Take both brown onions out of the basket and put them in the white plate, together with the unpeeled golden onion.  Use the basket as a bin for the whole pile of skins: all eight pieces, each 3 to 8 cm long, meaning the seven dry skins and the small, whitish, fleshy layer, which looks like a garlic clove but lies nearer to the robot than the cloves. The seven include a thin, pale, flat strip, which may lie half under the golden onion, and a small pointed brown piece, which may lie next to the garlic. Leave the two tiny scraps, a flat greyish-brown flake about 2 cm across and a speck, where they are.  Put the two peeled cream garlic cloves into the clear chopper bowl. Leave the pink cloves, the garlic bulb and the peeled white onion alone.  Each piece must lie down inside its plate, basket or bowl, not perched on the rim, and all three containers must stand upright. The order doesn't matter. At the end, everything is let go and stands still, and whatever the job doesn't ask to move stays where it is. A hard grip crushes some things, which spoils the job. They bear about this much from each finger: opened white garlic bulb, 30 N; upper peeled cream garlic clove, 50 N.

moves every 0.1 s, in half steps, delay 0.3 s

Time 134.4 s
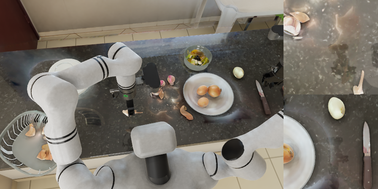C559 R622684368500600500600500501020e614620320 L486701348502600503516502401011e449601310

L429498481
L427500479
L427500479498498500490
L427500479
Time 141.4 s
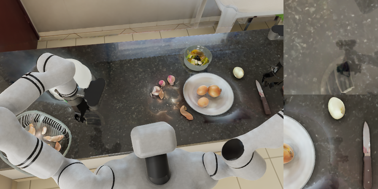C559 R622684368500600500600500501020e614620320 L450700348502600509471510405037e426602294

L570500533504516502500
L570500533502514502500
L570500533502514502500
L568502531502514502500
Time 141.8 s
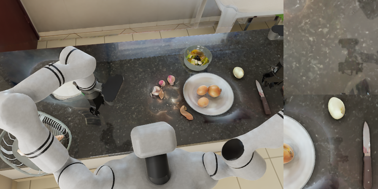C559 R622684368500600500600500501020e614620320 L462700355502599511462511408037e434601302

L568502531502514500500
L570502531502516500500
L570502531502514502500
L570502529502514502500
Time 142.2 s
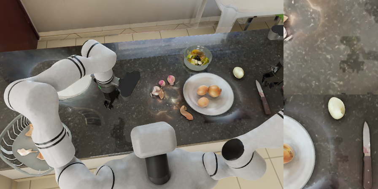C559 R622684368500600500600500501020e614620320 L476700361503599513454513412037e444601310

L570502529502516502500
L568502529502514502500
L570502529502514502500
L570502529502514502500
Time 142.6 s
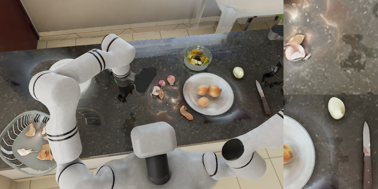C559 R622684368500600500600500501020e614620320 L489699368503599515445514417037e454604316

L570504529502514502500
L564504525502514502500
L557504520502510502500
L545504515502508502500
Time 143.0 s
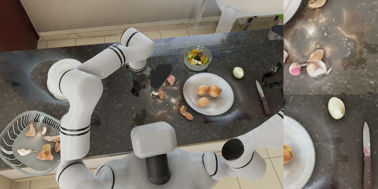C559 R622684368500600500600500501020e614620320 L504699376503599517437515424037e466610322

L528504506500506502500
L524502506500506500500
L524500508
L524502506500504500500
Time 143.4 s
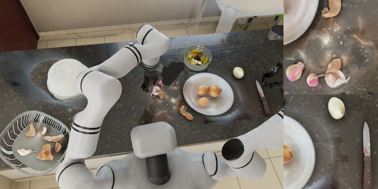C559 R622684368500600500600500501020e614620320 L510699378503598518434515427037e473614324

L520504503
L520504503500504500500
L518502503
L518502503500504500500
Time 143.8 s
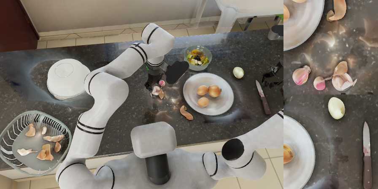C559 R622684368500600500600500501020e614620320 L514699380503598518432515428037e477617325

L518502503
L512502499
L506502496
L504500496
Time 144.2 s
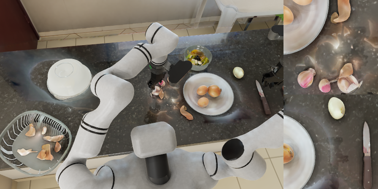C559 R622684368500600500600500501020e614620320 L517699382503598519431516430037e480619326

L504500496
L506500498
L504502498
hold
hold
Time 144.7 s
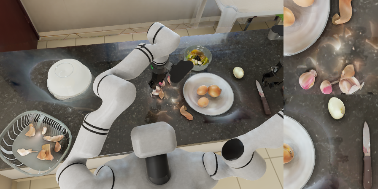C559 R622684368500600500600500501020e614620320 L517699382503598519430516430037e481620326

hold
hold
L515512493498500502500
L529526484496500504500
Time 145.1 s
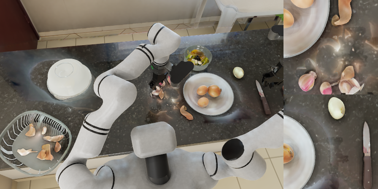C559 R622684368500600500600500501020e614620320 L518700381503598518430515430037e482622326

L531546480494502504500
L523554488
L510558499496500502500
L502560502
L498554506
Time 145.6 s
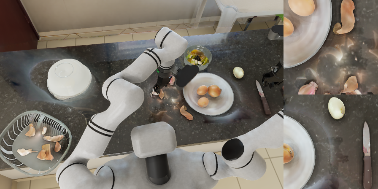C559 R622684368500600500600500501020e614620320 L523707379502599516430513430037e486627327

L494546504
L494534504
L494526502e506518506
L496520504
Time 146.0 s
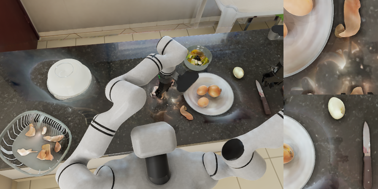C559 R622684368500600500600500501020e614620320 L524716380503599515430512430037e487630329

L496516502e506514502
L498510500500500502489
L496508500500500502489
L498506500500500502465
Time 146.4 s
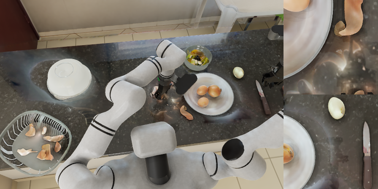C559 R622684368500600500600500501020e614620320 L524719380502599515430512430037e487631329

L496506500500500502471
L496506500500500502479
L496504500500500502479
L496488500500500500479
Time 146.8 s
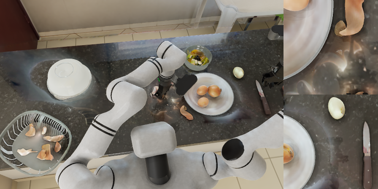C559 R622684368500600500600500501020e614620320 L524720380502599515430512430021e487632329

L496472500
L498430502504500498490e495472490
L502396502506500494490e489454481
L502424506506500496490
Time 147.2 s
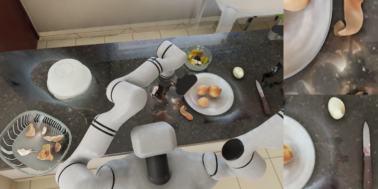C559 R622684368500600500600500501020e614620320 L523716380501599515430511430021e487630328

L500472506
hold
hold
hold
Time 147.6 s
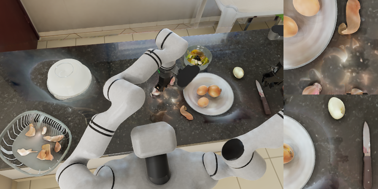C559 R622684368500600500600500501020e614620320 L524705381503598518430515430021e486625327

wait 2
L477486490
L453472483
L435468481
L431476481500498498490
L429486479
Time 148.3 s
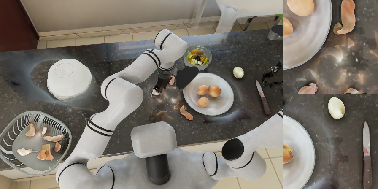C559 R622684368500600500600500501020e614620320 L519704378503599517429514430021e482621325

L429492479498498500490
L429496477
L429496477498500500490
L429496477
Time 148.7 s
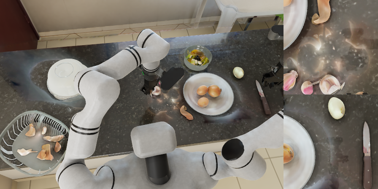C559 R622684368500600500600500501020e614620320 L506701373502599516430513430021e468610322

L429496479498498498490
L429496477
L429496479498498500490
L431498477
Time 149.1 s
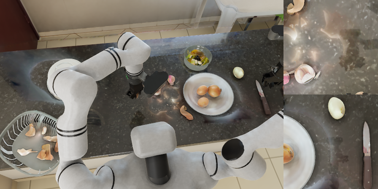C559 R622684368500600500600500501020e614620320 L490701368502599514429512430020e455605317

L431498477
L430498475498498500490
L429498477
L430498475496498500490
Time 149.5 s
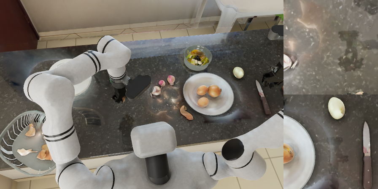C559 R622684368500600500600500501020e614620320 L478701364502599513429510430020e446603313

L430498475
L430498475
L430500475
L430500475498498500490
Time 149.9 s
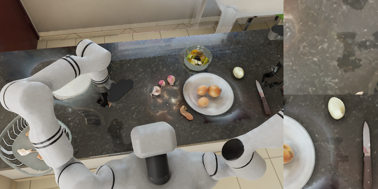C559 R622684368500600500600500501020e614620320 L465701359501599511429509430020e436602307

L430498475
L430498475498498500490
L430500473498498498490
L430500473496496500490
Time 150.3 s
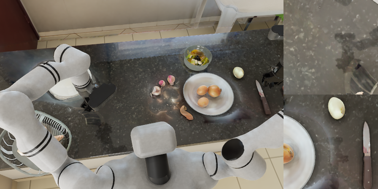C559 R622684368500600500600500501020e614620320 L451701354501600510429508430020e427603300

L430500473
L432500475
L430500475498498500490
L430500473
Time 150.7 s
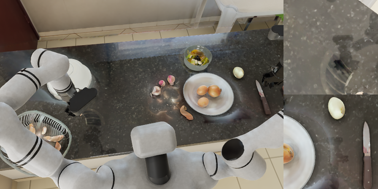C559 R622684368500600500600500501020e614620320 L437701348501600507429506430020e421605294

L430498475
L430498475498496500490
L430500475
L430500475
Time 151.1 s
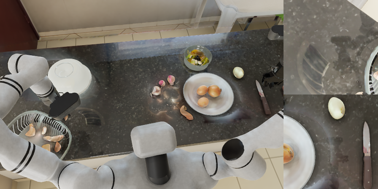C559 R622684368500600500600500501020e614620320 L423701343501600506429505430020e417606288

L430500473498496500490
L430500473
L430500473498496500490
L430500473496496500490
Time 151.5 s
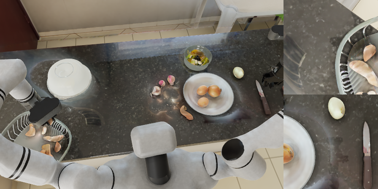C559 R622684368500600500600500501020e614620320 L407701338500600504429503430020e414608283

L432500473
L432502473
L432502473498498500490
L434514473
